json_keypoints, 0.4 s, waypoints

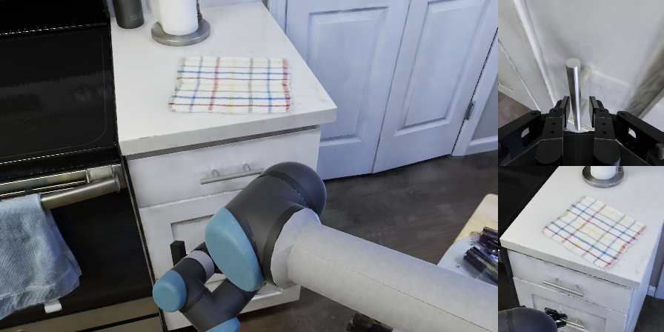R 655 -158 -354, 10 -92 -37, 34 -32 88, 25. Camera 199 470 584, 40 -63 -66, -85 -53 0
{"arm": {"points": [642.6, -47.8, -309.1, 647.0, -151.3, -373.7, 662.2, -165.6, -334.3]}}

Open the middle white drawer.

{"arm": {"points": [641.1, -48.2, -312.4, 647.0, -152.8, -373.8, 659.5, -164.7, -341.2]}}
